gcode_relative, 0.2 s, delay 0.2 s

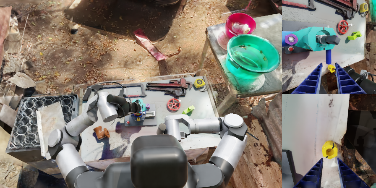R 237 -113 76, 0 0 -100, -100 -6 0, 32. L 384 24 251, 26 -48 -84, -2 -87 50, 31. Camera 18 17 1204, 44 -1 -90, -6 -100 -2

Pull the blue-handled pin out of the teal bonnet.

T1 G91 G1 X0.0 Y0.0 Z0.0 A0.0 B0.0 C0.0 S31.5
T2 G91 G1 X1.2 Y-3.1 Z-4.7 A0.0 B0.0 C0.0 S30.1
